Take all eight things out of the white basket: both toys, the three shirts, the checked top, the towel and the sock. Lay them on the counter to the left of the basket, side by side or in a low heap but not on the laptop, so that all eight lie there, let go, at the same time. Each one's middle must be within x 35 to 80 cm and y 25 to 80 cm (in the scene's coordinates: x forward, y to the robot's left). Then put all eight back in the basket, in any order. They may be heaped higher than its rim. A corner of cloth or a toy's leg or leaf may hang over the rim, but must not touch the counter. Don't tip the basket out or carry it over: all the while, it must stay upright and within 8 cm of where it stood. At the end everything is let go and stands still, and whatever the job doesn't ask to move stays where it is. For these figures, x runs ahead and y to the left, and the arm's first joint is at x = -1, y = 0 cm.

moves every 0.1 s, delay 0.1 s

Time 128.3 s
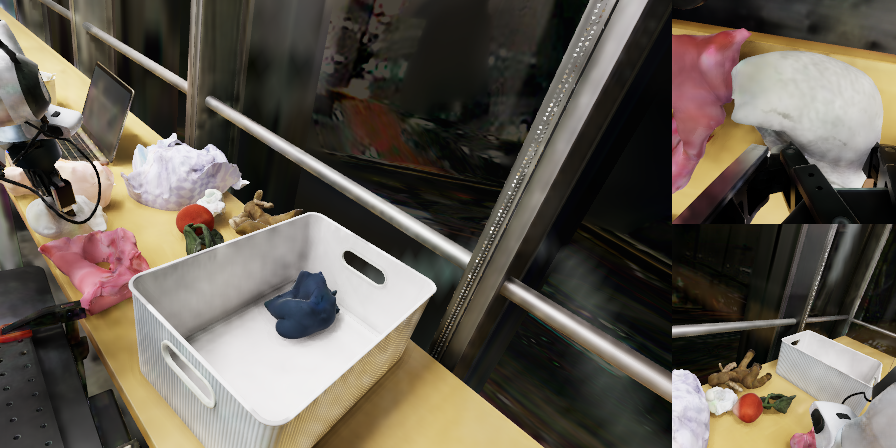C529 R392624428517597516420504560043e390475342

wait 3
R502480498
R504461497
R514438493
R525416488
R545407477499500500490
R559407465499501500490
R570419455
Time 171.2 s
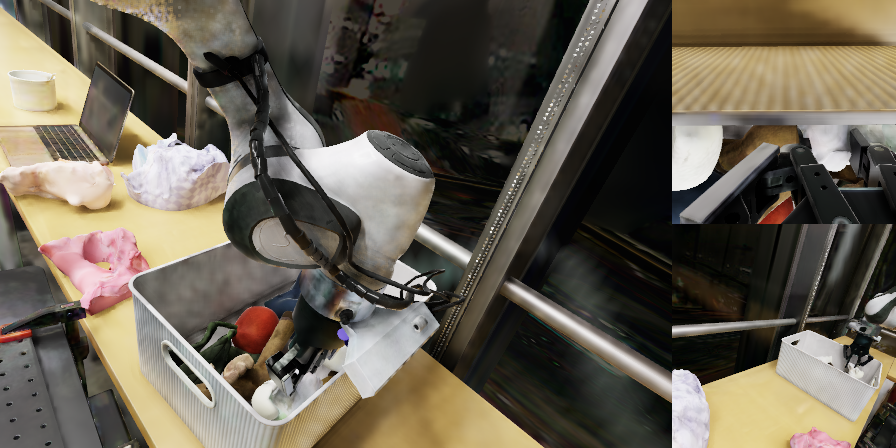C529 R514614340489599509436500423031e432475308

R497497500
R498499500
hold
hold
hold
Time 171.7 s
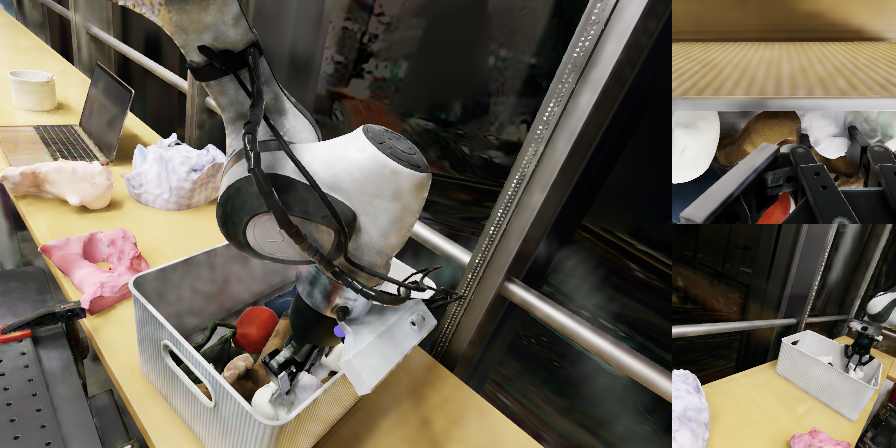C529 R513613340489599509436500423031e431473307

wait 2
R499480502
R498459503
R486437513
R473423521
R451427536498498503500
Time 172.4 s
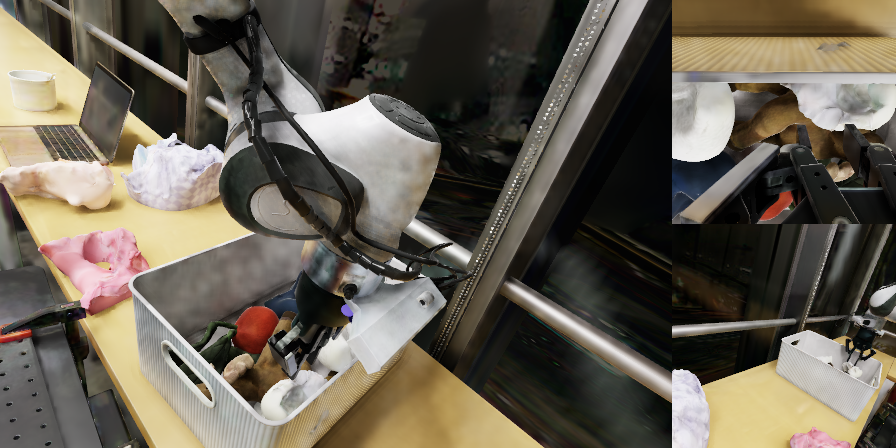C529 R513604342491599511437503423031e427470306

R434439547497496503500
R423460554497495503500
R419476555496495503500
R420490553496495503509
R424497552496496503509
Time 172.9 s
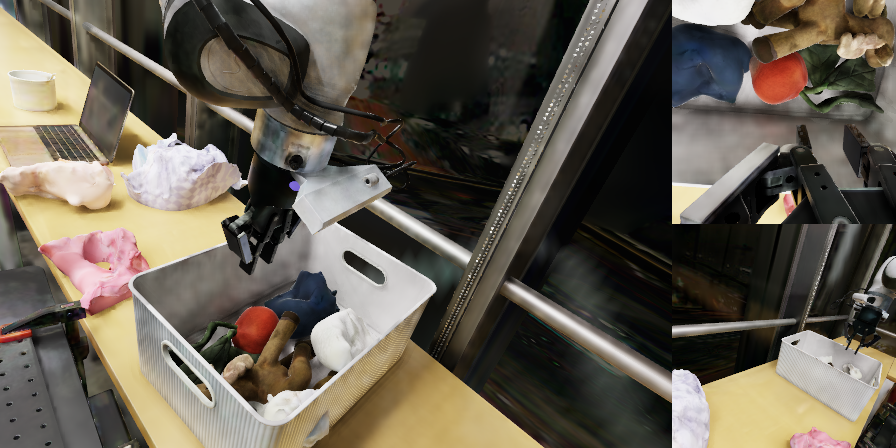C529 R491584365488598513442504419032e410460304

R428502552497496502514
R431504554497496502507
R433506556498497501513
R434507559499497501508
R434509560500497501513
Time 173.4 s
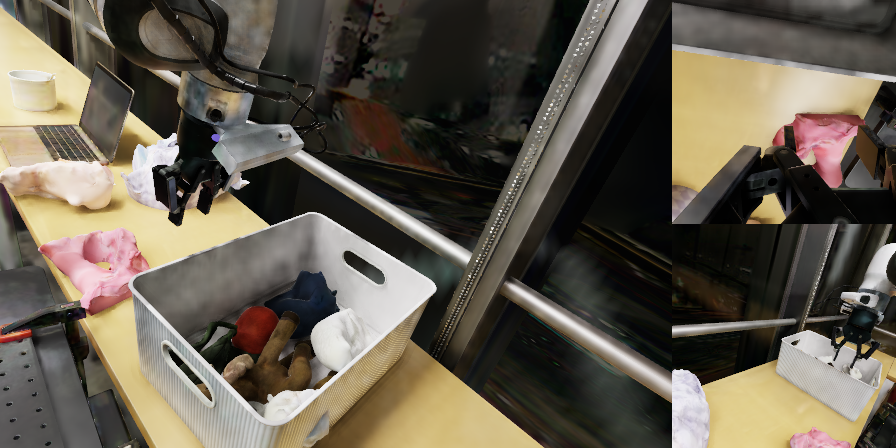C529 R462585387483598510450500414053e402458307

R435511562500497501507
R436513564500497501513
R437515566500497502507
R438516569500497502513
R439516572500497503507
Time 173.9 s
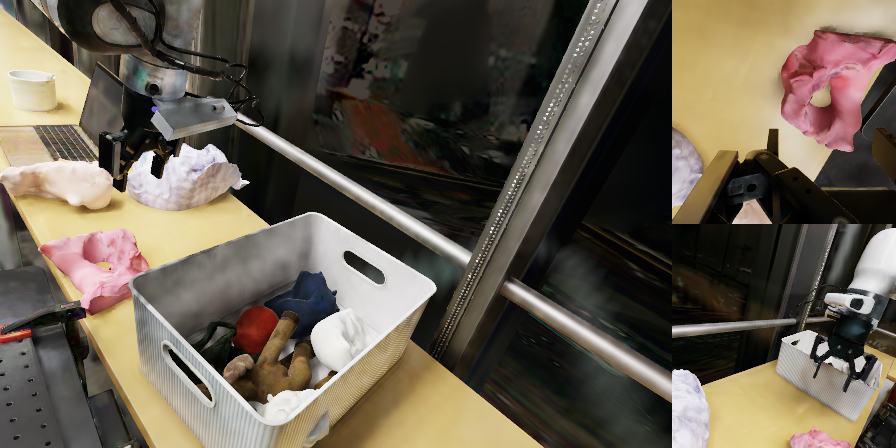C529 R434588409482598510457501410072e399459314

R439518574499497503507
R440519575499497502500
R440520575499497501500
R441520576499497501500
R441521575499496501500
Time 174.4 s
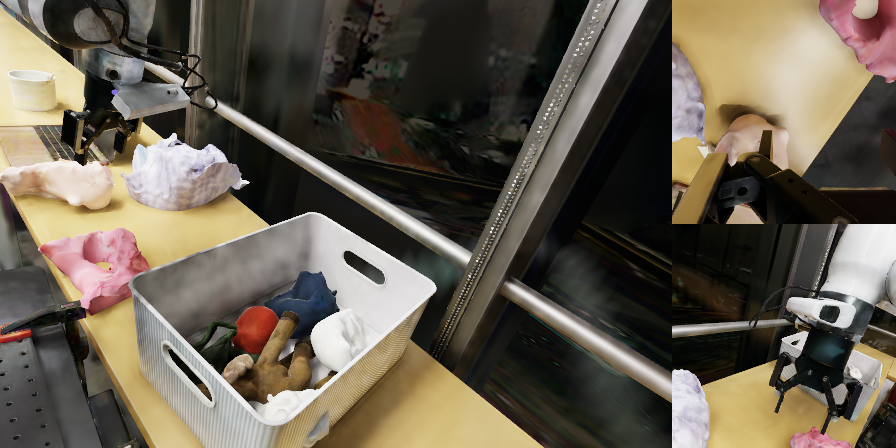C529 R410591430478597510462501407079e399465325

R442521576499496501500
R447521571498497500500
R451521566498497500500
R461519555497499500500
R470517545496500499500
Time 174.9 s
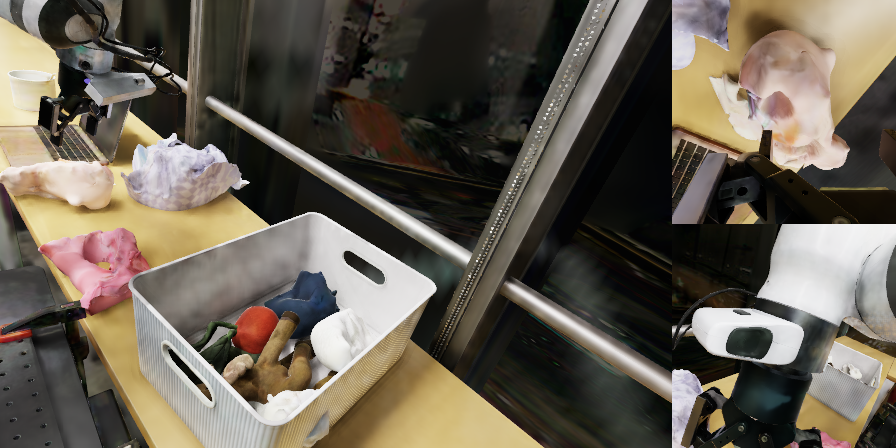C529 R384596455474596511469503405079e397477342

R484514532495501498500
R494511521495501498500
R502509513496502497500
R506508508496502497500
R506507505496501497500
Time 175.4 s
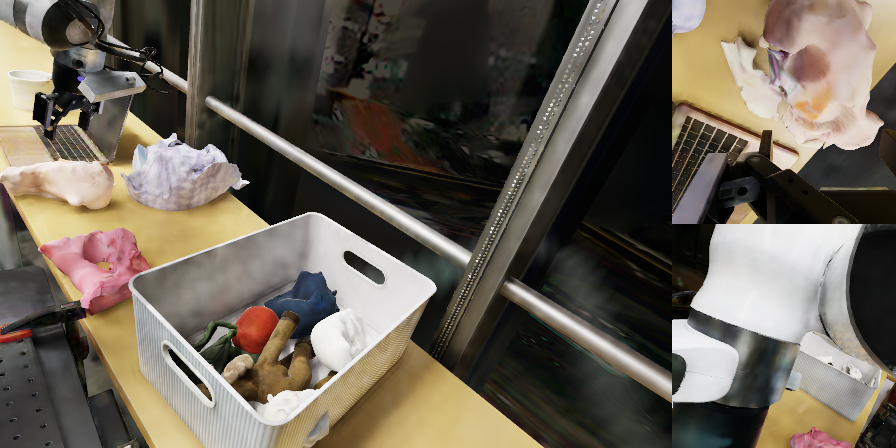C529 R376598464473596511470503405079e395484349

R506507503496501497500
R506508502495501497500
R505507503496501497500
R503505504
R500502504
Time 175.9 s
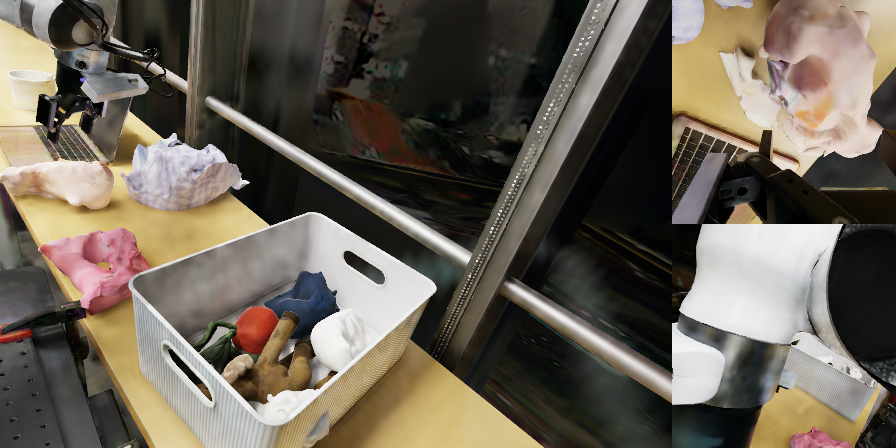C529 R377599464475596508469500405079e395486350

R499500502
hold
R501498499
R501498498
R501499498
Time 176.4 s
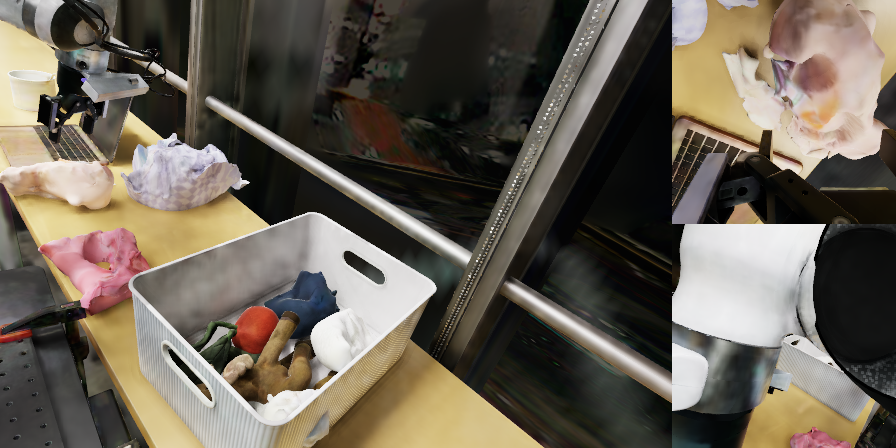C529 R377600466476597507469499405079e395488352

R500499498
R500499498
R500499498
R500499498
R500499498
R499519497501496500500
R498540497501492500500
R498557497502490500500
R497567500503489500500
R498561504504492501500
R498551507504496501500
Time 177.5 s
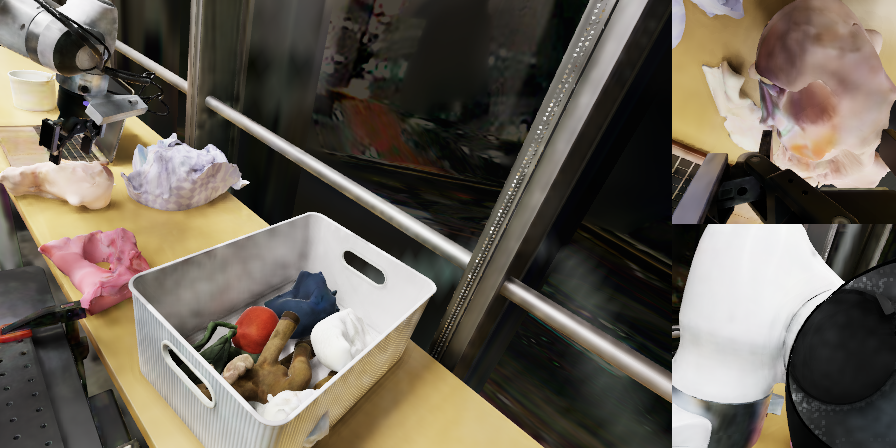C529 R377614462476597504476498403079e396492355

R499532511504498501500
R500517513504499501500
R501507513504499500500
R501503513504498500500
R500503511504498500500
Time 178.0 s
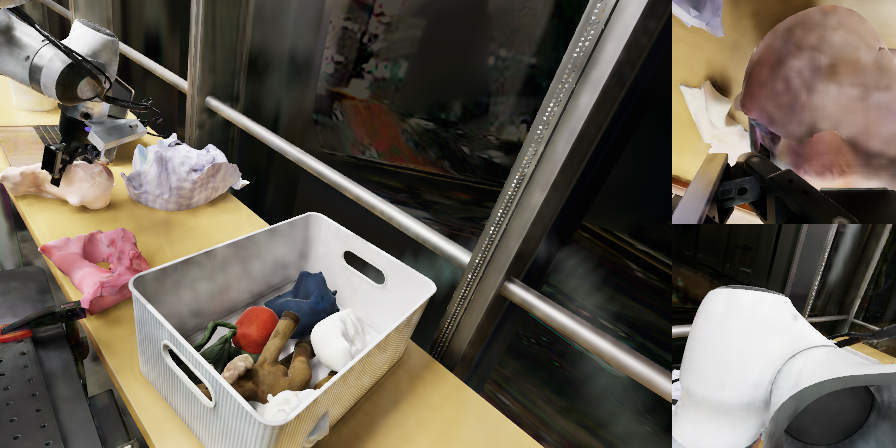C529 R377624462475597503477497403079e396499358

R500504510504498500500
R499504509504498500460
R499503508503499500460
R499503506502499500460
R499501504501500500460
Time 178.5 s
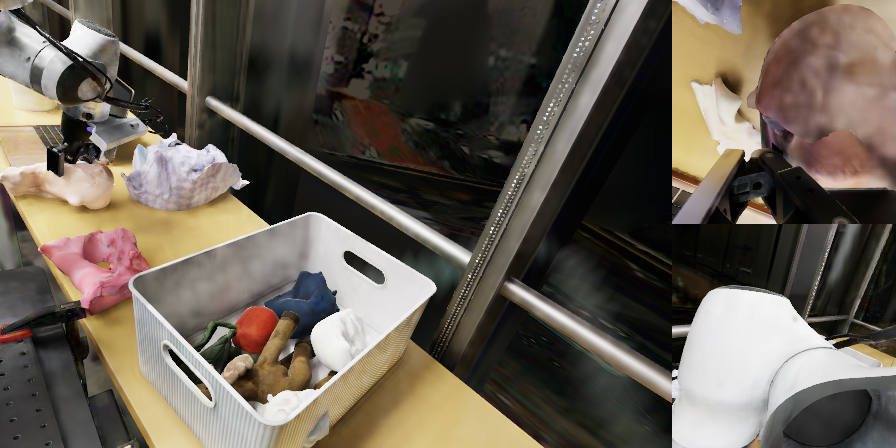C529 R377624464475597505478500402065e397499358

R499501502501500500460
R499501501501500500460
R499501501501500500460
R499501501501500500460
hold
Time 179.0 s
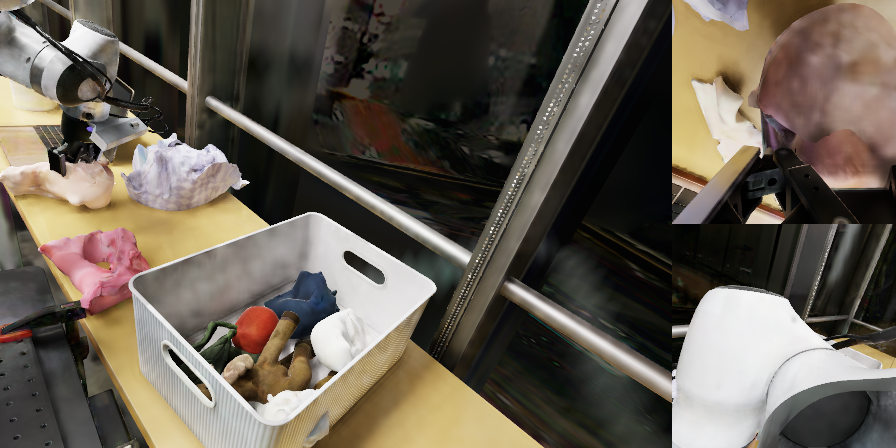C529 R377624465475597506479501402050e396500358

hold
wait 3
R501480499
R502459499
R508431497
R514407493
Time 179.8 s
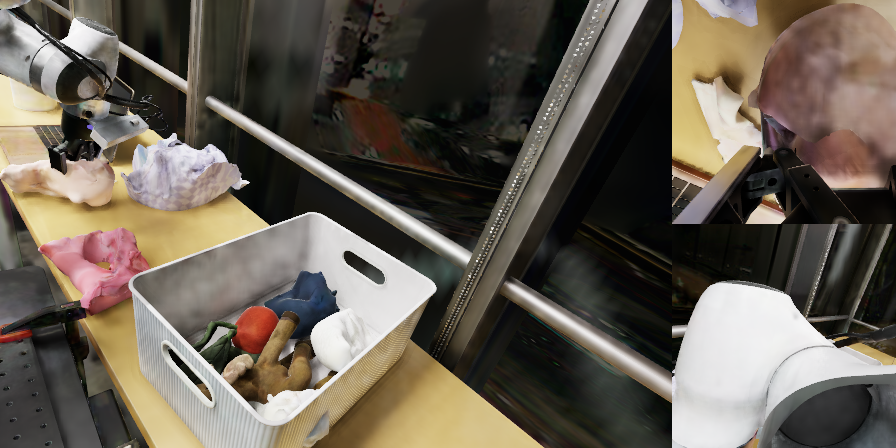C529 R377621466476597508479503402050e396498357

R529397482497502501490
R543397472496503502490
R559413459495506503490
R568430448495508503490
R571446440496510504490
